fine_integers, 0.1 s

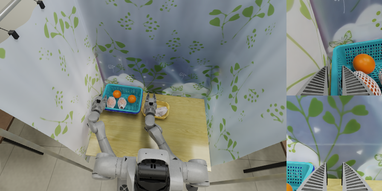R 637 -1 183, 96 -2 -29, -2 -100 0, 37. L 611 425 148, 89 4 -45, -5 -98 -20, 34. Camera -88 44 1333, 52 2 -85, 6 -100 2
63657,-91,18275,25105,-198,18638,3701,61098,42454,14794,-25464,2312,-15610,3419

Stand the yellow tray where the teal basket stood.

62803,-3150,18057,25457,-754,18698,3779,60514,42274,15490,-25316,2279,-15545,3540
